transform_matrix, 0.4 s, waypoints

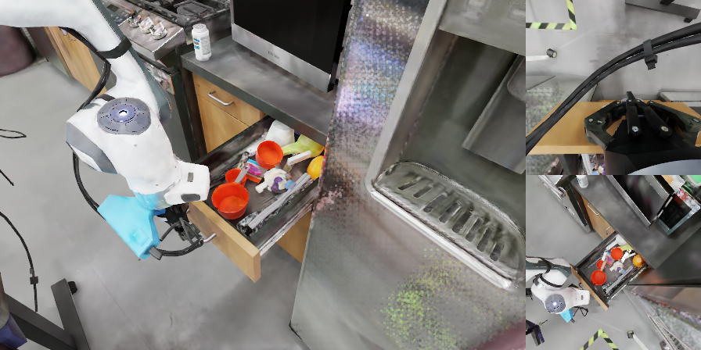R 404 -297 -106, 7 2 -100, -13 99 1, 0. Camera 312 -686 483, 43 53 -74, 78 -63 0
matrix: -0.989 -0.132 0.067 0.404 -0.131 0.991 0.022 -0.297 -0.070 0.013 -0.997 -0.106; gripper: 0.000

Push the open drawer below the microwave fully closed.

matrix: -0.960 -0.133 0.246 0.496 -0.128 0.991 0.037 -0.289 -0.248 0.004 -0.969 -0.108
